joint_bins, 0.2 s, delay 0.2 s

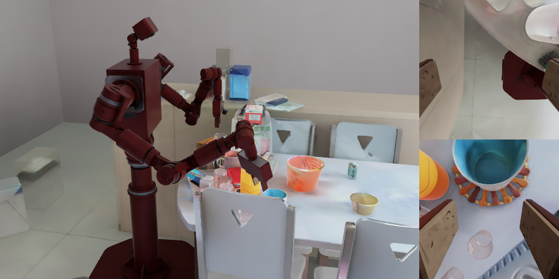R joints 153 -72 -96 -60 35 108 -34, 570 -329 163, 25 30 -92, 64 -77 -8, 44. L joints 43 73 -65 -112 -52 140 -52, 337 407 172, 1 -2 -100, 0 -100 2, 74. Camera 530 -1837 897, -10 93 -34, 99 11 0

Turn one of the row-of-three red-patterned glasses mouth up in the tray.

116 118 133 104 134 139 121 201 128 128 128 128 128 128 128 255
